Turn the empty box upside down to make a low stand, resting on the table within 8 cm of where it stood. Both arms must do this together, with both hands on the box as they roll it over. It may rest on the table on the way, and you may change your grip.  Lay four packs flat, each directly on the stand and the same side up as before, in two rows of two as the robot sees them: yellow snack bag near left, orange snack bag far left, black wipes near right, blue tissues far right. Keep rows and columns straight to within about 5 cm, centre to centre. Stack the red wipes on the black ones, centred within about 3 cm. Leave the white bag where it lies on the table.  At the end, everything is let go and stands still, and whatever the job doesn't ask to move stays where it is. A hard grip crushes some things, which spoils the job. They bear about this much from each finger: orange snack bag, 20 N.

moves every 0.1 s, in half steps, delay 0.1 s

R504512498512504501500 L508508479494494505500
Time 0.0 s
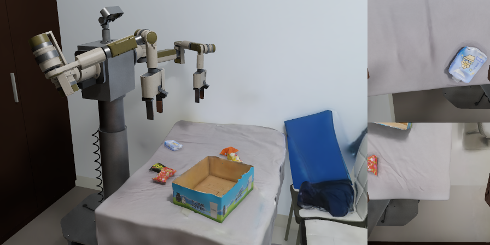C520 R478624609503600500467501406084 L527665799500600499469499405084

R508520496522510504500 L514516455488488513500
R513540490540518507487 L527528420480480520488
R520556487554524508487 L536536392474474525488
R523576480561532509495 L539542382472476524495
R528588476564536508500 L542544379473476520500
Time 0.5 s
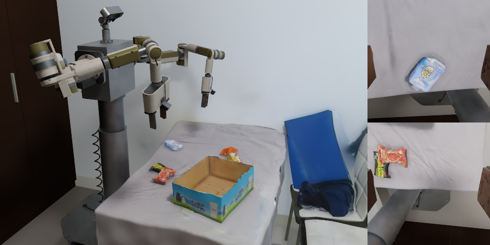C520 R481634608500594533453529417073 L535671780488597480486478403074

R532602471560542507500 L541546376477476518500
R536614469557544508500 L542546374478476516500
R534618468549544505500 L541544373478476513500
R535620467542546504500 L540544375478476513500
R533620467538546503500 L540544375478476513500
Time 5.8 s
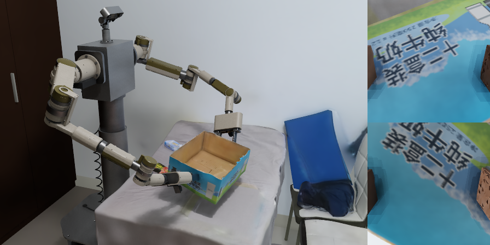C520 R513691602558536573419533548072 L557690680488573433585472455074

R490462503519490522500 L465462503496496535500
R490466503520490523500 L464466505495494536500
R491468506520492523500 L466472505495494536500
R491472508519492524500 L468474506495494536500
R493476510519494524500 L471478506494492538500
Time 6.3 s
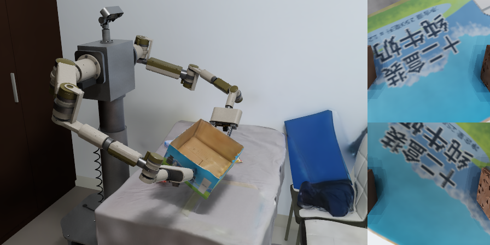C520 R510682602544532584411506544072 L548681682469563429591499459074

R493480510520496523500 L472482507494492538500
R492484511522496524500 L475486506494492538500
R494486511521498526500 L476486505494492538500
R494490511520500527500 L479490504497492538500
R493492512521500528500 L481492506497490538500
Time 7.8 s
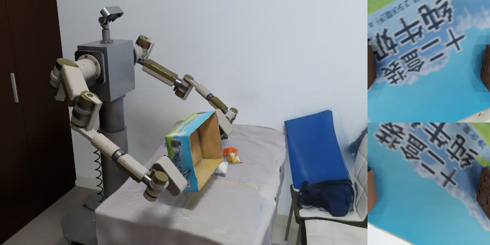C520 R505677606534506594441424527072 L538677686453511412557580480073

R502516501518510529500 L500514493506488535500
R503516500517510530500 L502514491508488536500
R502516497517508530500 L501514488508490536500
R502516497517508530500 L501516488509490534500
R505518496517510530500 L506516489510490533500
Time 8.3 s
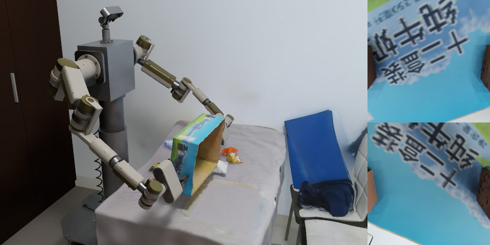C520 R505681605541501591467407516072 L539681684462503408529595490073

R504518495517510530500 L506518492510490533500
R505518494516510532500 L506518489510490533500
R506518495515510534500 L507518490513490532500
R506518495514508531500 L510518490514490531500
R508518493514508531500 L508516489513490532500
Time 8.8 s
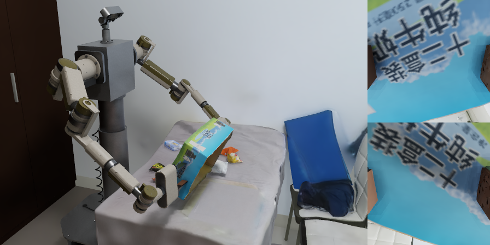C520 R507686603550502587498400503072 L542686681471503404499600503073

R509520494513510532500 L508518489516492532500
R508520493513510532500 L508518489514492531500
R508520493513508532500 L510518487516492529500
R509520492511508531500 L510518487517492528500
R510520493510508530500 L510520487517492528500
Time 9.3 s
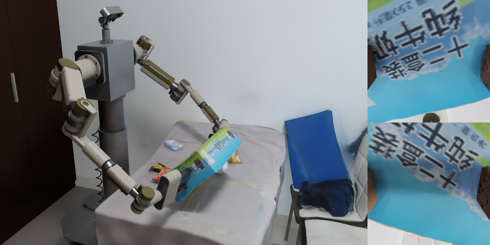C520 R510692600557508582529405489072 L546692679479510403467593516073

R510522493510508530500 L510520487517492528500
R512522491508508529500 L508520489516492525500
R512522491507508528500 L508520489516492522500
R507512498504504515500 L503512492509494514500
R508512499502504514500 L500512493509494512500
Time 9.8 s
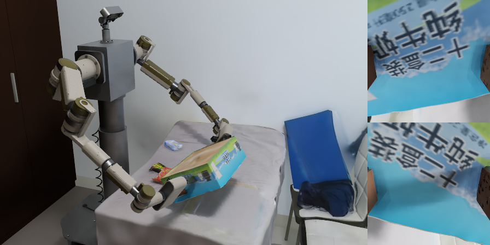C520 R513698597560517578552417478072 L549698676483520403446580526073

R512520494503506522500 L503518492514492518500
R508514496504504515500 L503512492509494514500
R510516497500504513500 L500514493509494512500
R512522494500506520500 L500520493514492515500
R510516497501504516500 L500514493510494513500
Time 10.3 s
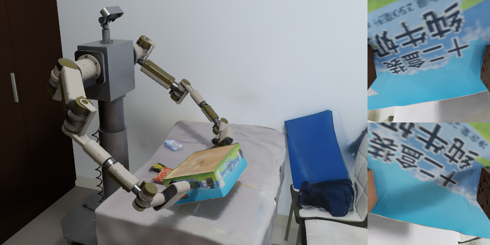C520 R515703595561526575563427474072 L550703675487528405435570529073

R508516499498504513500 L502514494509494512500
R511522496497504518500 L500520493510492513500
R510516497498502513500 L498516493510494510500
R510516500497502510500 L496516495508494509500
R508518499496502512500 L499518494508494509500
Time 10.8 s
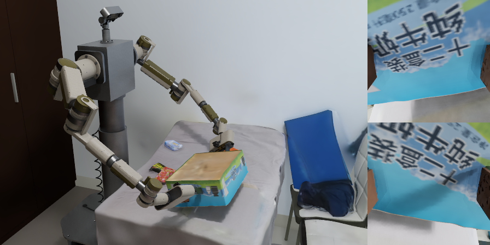C520 R518707593559536572572437472072 L551708674491536407427561531073

R508518499496502512500 L499518494507494510500
R507510500498502506500 L496508495505496506500
R504510501499500504500 L496508495504496505500
R504512501498500506500 L498510496504496505500
R506514502497500508500 L498512496505496506500
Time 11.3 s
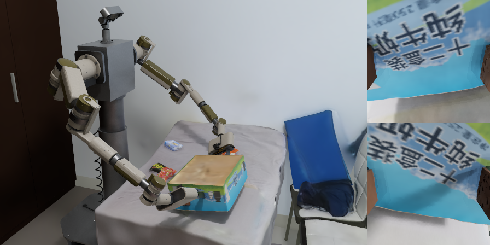C520 R519711591558542570576442472072 L552712674493540409422555530073

R506512502498500506500 L496512495505496506500
R505508504498500503500 L496508495
R504506505 L497506498
R502508504499500502500 L497508498502498504500
R502510504499500504500 L496508495
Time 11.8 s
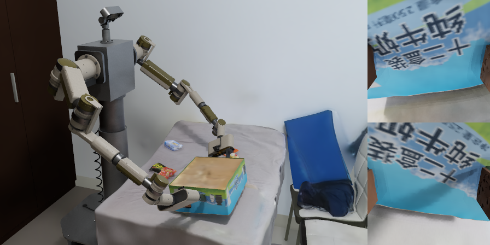C520 R521714591557546568578444473072 L552715674494543410420552530073

R502508504 L496506495502498504500
R504506505499500502500 L498506496
R504506505 L497506498
R502506504499500502500 L495504496500500503500
R502502504 L495502496
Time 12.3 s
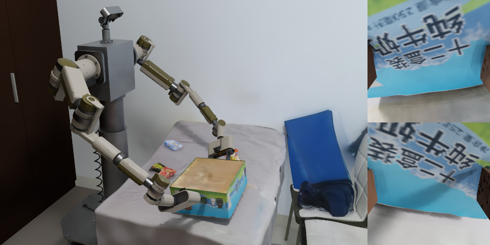C520 R521716590556549567580447472072 L552716673495544410419550530073

R501502506 L497502498
R501504506 L497504498502498501500
R501504506 L495504496
R501504506 L495502496
R501504506500498500500 L497504498
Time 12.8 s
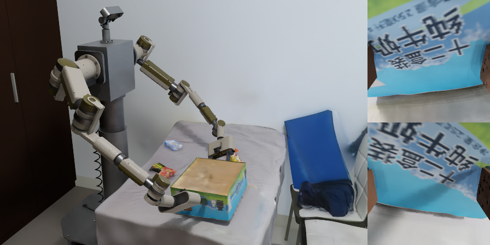C520 R521717590556549566580447472072 L552717673495545411418549529073

R502504507 L495504496
R502504507 L495504496
R501504506 L497504498
R501504506500500503500 L495504496
R501504506 L495504496
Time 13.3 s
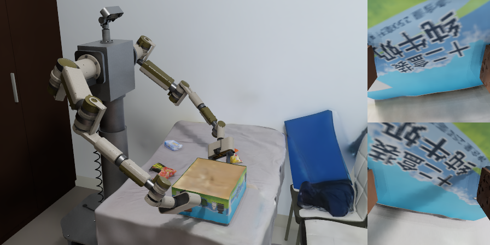C520 R521718590556550566580447473072 L552719673495545411418549529073

R500504507 L495504496
R500504507 L497504498502500501500
R501502506 L495502496
R501500506 L494500498
R501498508 L496500499
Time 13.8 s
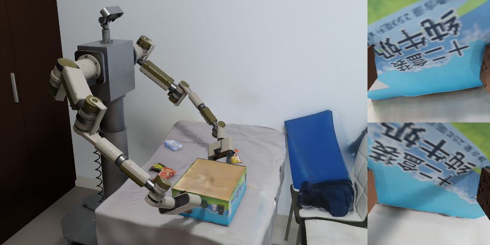C520 R522719589556551566581448472072 L552719673495545411417547529072

R501498508 L494500498
R500498507 L497500498
R500498507
R500500507 L497500498
R501500508 L496500499
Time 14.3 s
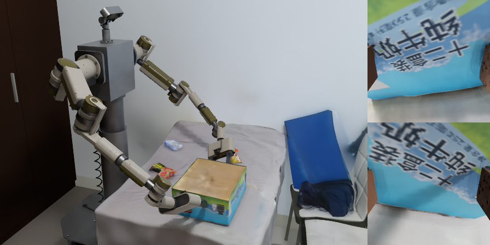C520 R521719589556551566581448472072 L552719673495545411417547529072

R502498507 L496500499
R500498507 L497500498
R500500507 L495500496
R500500507 L497500498
R494500488 L502502517
R489500472 L508502536
R474490475501502498500 L499490564496502515500
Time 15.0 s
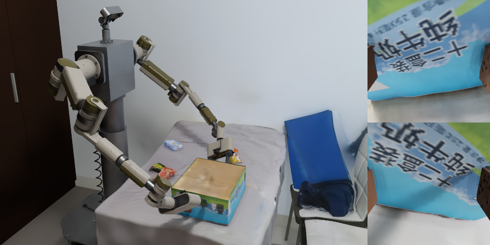C520 R521718590555549568581448473072 L551719674494545411417548530072

R457480480501504498500 L490476583494504528500
R428464496500496497511 L467474603498516526512
R412450514496488495511 L444474613500526520512
R406446532483472490500 L440486620504536501500
R407450547470458483500 L435498619505544486500
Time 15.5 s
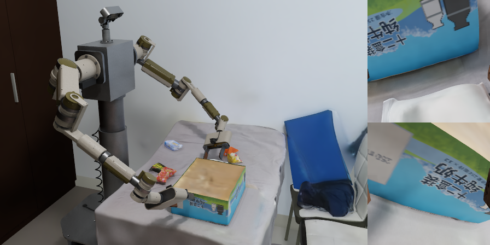C520 R504711591551549570581445480082 L541713698472540413416533543084

R428462566465448476500 L435502616505552476500
R443476579464440475500 L433502615504556471500
R462492584465436473500 L432496614507562470500
R478502586468436473500 L430492615510566470500
R488508586470434473500 L431488611514568471500
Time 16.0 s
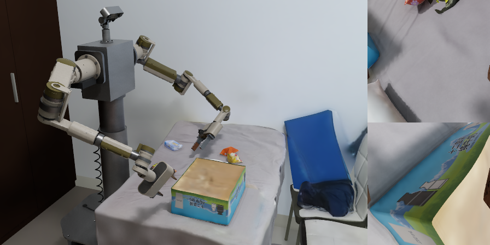C520 R488705610526564573561431539082 L521713729442555440459544580084

R491508586470434473500 L431488611516570472500
R495508584472434471500 L436488602516570475500
R495506579474432468500 L441488598521570476500
R499502577477434468500 L445486589522570474500
R501500576477434468500 L449486581523568472500
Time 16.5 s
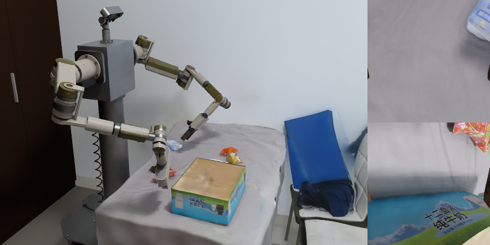C520 R486707631503578562504438578082 L503710757436576494527530592084

R503498575478434466500 L454488571523564472500
R505498576479434464500 L460490563520562473500
R507498578481434466500 L472494544514546481500
R508500579483432467500 L480496527510530487500
R509506582484430468500 L489498514503514492500
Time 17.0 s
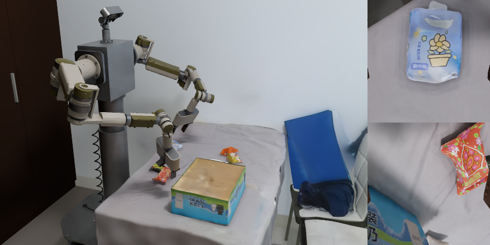C520 R488707650497590544439463570082 L493708773462585537574503568084

R508510586484430471500 L496500502
R505514589489428474500
R501518591491426478500
R499516587492426481500
R496510585493424482500
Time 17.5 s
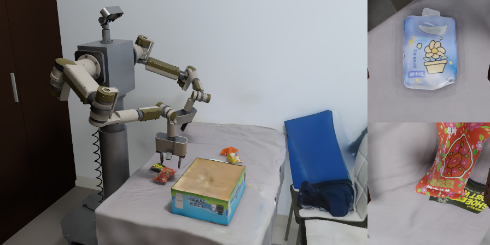C520 R489710671495595531402490515082 L492707775465585539577501564084

R492506577495424486500
R490504570494424488500
R489500562494426488500
R487498558493426490500
R487496550492428491500
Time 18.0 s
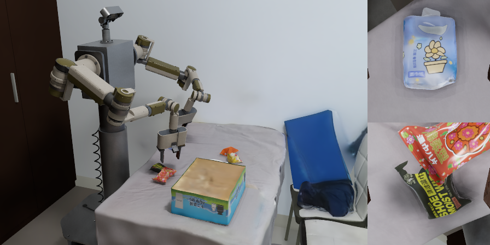C520 R487711689489598519416501446082 L492707775465585539577501564084

R487496548490432493500
R491496536494450495500
R492498527497466498500
R496500512498484499500
R499500504
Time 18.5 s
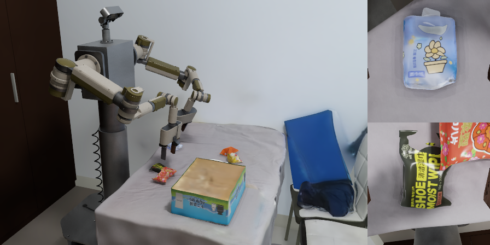C520 R484711698488599507450500414082 L492707775465585539577501564084

hold
hold
L496518505
L493538510503498500500
L486568519
L480590523
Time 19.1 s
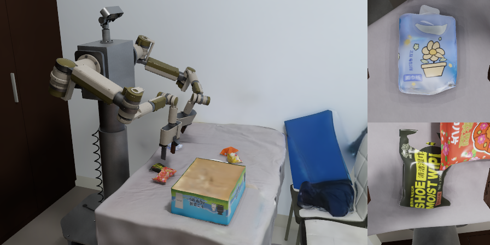C520 R484711698488599507450500413082 L491713776466585540576500565084

L478584523502498501500
L480572523
L485550516
L489532512
L494514505500500500495
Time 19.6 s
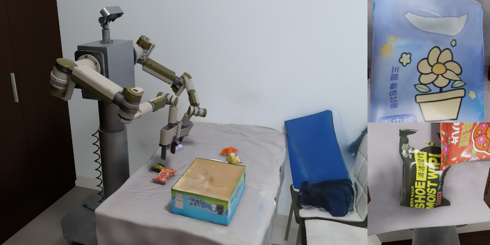C520 R484711698488599507450500413082 L487731781465585540575500566084

L499504502500500500495
L500500500500500500494
L500500500500500500494
L500500500500500500494
L500500500500500500494
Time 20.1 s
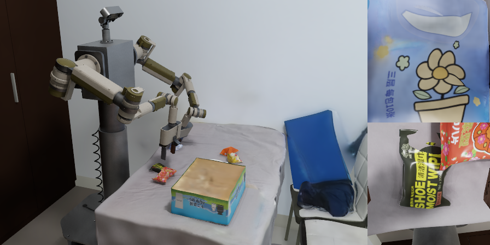C520 R484711698488599507450500413082 L486732782465585540575500566076

L500500500500500500494
L500500500500500500494
L500500500500500500494
L500500500500500500494
L500500500500500500494
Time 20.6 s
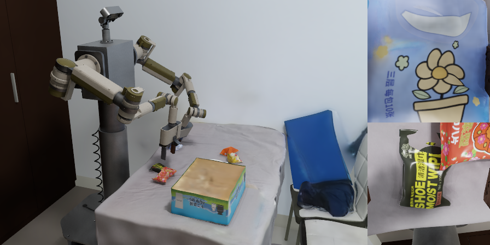C520 R484711698488599507450500413082 L486732782465585540575500566069

L500500500500500500494
L500500500500500500495
L502480497500500500507
L503458492
L517448465498492499500
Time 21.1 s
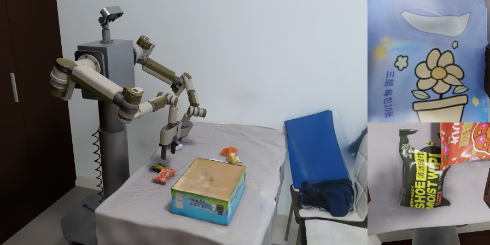C520 R484711698488599507450500413082 L486730781465585540575500566068

L529444439498484499500
L540458410500468497500
L546472389500454497500
L549484382498448499500
L549492382500446500500
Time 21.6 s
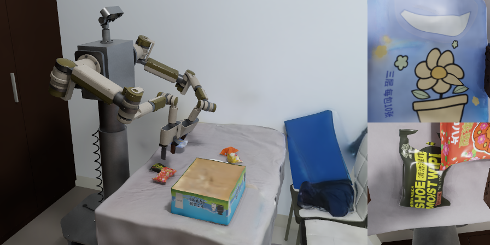C520 R484711698488599507450500413082 L496719761456585528553499585069

L549500382500444503500
L549504382500444503500
L545520391499450502500
L541534396497458500500
L525544431498476499500
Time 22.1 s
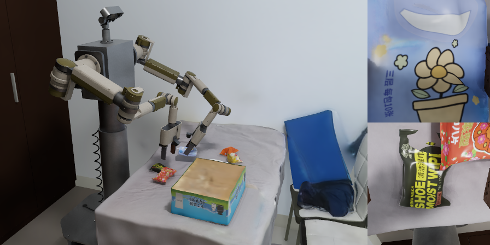C520 R484711698488599507450500413082 L509722731447585503506500600069

L510548460500490500500
L503538482
L500526493
L497514498500502500516
L498504499500502500516
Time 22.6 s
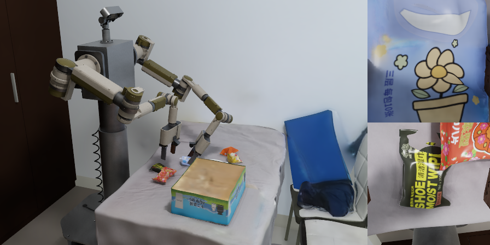C520 R484711698488599507450500413082 L512731723447585498498500600073

L500500500500500500506
hold
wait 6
R487514508500504500500 L508478499
R474528515500506500500 L517456500
R457552527500510500500 L536442512492508497500
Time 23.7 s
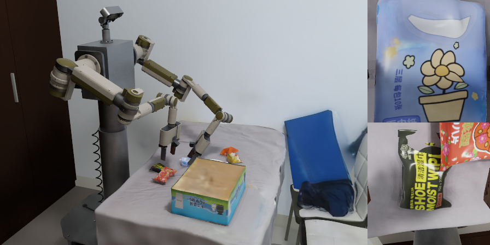C520 R483713698488599507449500414082 L513729722447585498498501600084

R446570535500514500500 L548436523484516495500
R455578526499508502500 L553450533471534488500
R475578514 L553466540463550482500
R488556506 L549478542463558479500
R492534504 L544484538464560478500
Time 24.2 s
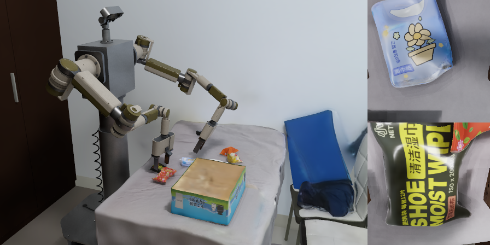C520 R474730704488599507442499418082 L524716730454589494531522593084

R498516503 L539488537466562475500
R499506502 L538490536468564473500
L538490536470564473500
L537492538472564471500
L535494537474564471500
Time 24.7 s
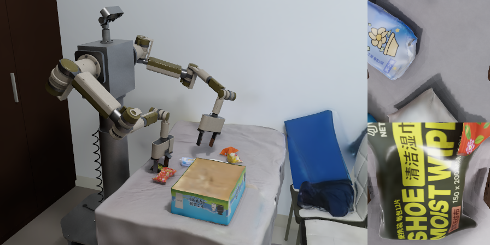C520 R474733704489599507442499418082 L534713738471595488583531547084

L535494537479564469500
L535494534480564467500
L533494535481566466500
L532496534484566465500
L532496534487564465500
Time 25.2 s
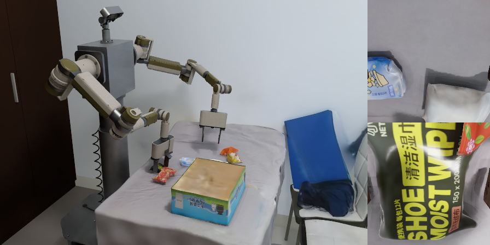C520 R474733704489599507443499418082 L543712747492598480598505482084

L529496532491564463500
L529496532493564462500
L526496529495564461500
L527496530496564459500
L524498528500564460500
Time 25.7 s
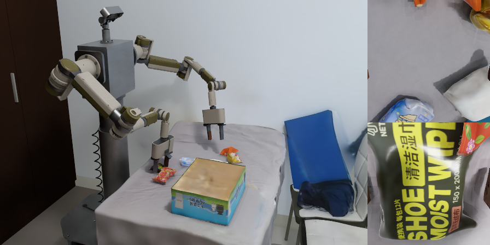C520 R474733704489599507443499418082 L551710754512595471564470429084

L524498528501562458500
L522498524504562458500
L521498526508560456500
L520496523509560454500
L518498523509560454500
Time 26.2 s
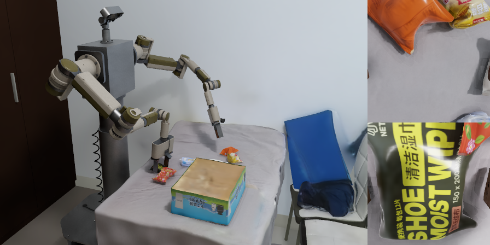C520 R474733704489599507443499418082 L558709760529588462497461408084

L516498522512558454500
L516498522515556454500
L514498518517552455500
L513500520515548456500
L508498513511536468500
